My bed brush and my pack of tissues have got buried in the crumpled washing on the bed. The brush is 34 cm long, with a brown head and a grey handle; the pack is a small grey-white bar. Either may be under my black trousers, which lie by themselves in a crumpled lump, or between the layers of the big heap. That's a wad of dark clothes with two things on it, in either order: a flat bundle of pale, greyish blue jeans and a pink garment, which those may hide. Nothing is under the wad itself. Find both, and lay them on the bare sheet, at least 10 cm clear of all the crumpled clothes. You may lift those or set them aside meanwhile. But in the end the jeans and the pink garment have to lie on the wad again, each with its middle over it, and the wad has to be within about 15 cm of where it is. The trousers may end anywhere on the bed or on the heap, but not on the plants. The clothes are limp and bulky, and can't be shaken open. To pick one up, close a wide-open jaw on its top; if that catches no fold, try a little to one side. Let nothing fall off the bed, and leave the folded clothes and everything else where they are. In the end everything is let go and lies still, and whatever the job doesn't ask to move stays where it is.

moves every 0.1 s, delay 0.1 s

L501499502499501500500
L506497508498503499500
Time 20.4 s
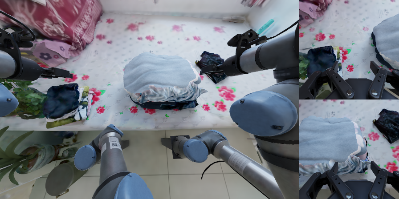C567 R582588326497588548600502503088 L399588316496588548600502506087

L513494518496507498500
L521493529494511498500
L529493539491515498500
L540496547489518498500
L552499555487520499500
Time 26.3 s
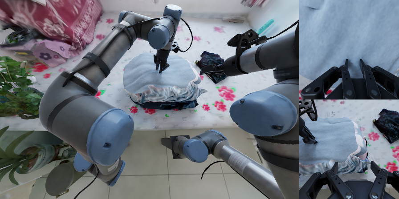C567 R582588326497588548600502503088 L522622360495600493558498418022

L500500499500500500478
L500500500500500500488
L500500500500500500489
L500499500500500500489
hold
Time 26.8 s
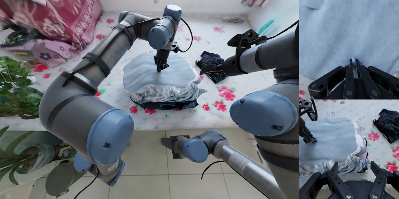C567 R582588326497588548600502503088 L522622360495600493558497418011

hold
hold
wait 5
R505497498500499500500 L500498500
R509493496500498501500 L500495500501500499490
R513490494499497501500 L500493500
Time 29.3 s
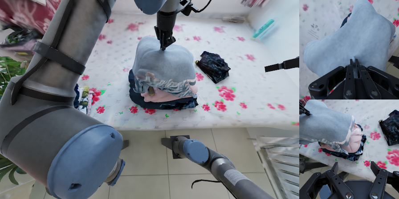C567 R622559309469588535592518535088 L522575361511598519558509419010

L497481500503500497490
L497481501503500498490
L496482501504500498490
L496480501504500498490
L496480501504500498490
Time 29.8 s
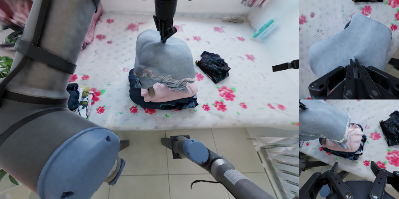C567 R622560309469588536592518536088 L521568361514596523558511420009

L498485501
L496485501503500498490
L494484501503500498490
L492483502503500498490
L492483502503500498490
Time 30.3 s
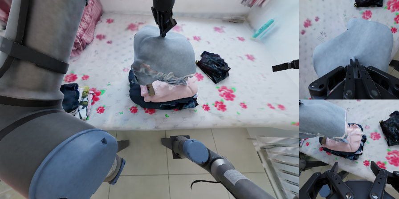C567 R622560309469588536592518536088 L519562362516595527559512420009

L492482502504500498490
L492482502504500498490
L493483502503500498490
L494486501503500498490
L494487500503500498490
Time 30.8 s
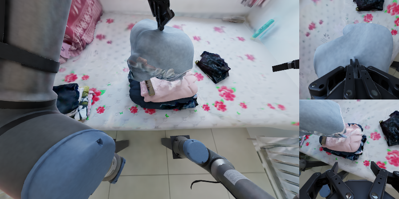C567 R622560309469588536592518536088 L516556363519593530559514421009

L493489501503500498490
L492489502
L493490502
L494490501502500499490
L495492502
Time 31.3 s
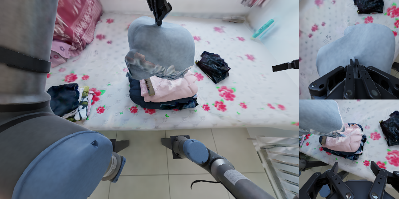C567 R622560309469588536592518536088 L513551363520592533559515421009

L495493501
L496493501502501499490
L496494501
L497494501
L497493500502500499490
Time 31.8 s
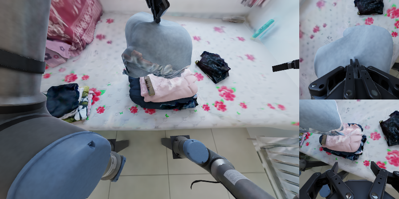C567 R622560309469588536592518536088 L511550364521591534559516421009

L497495500
L497495501
L497495501
L498495500
L498496500
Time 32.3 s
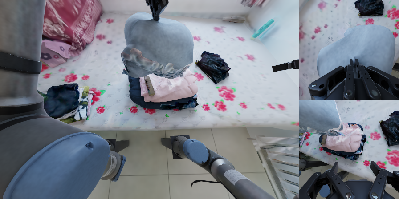C567 R622560309469588536592518536088 L510548364522591536559517421009

L498496501501500499490
L498496501
L498496501
L498495500
L498495500
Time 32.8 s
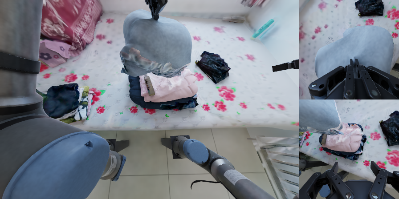C567 R622560309469588536592518536088 L509547364522591536559516421009

L498496500501500499490
L498496500
L498495500
L499495500
L499496500
